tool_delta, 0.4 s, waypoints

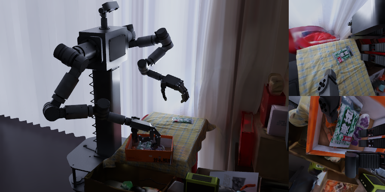R -4 821 1499, -7 100 0, -87 -6 50, 80, tips -59 -48 147, -82 -138 145, -58 -158 143, -6 -90 63. L 201 733 1965, -10 99 2, 99 10 -11, 96, tips -59 61 142, -81 168 130, -59 195 128, -11 105 32. Camera 897, 0 34 94, 100 0 0

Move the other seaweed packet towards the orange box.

R500501494500500500503r500500500 L500500500500500500501t500501500i500499500m500499500r500500500
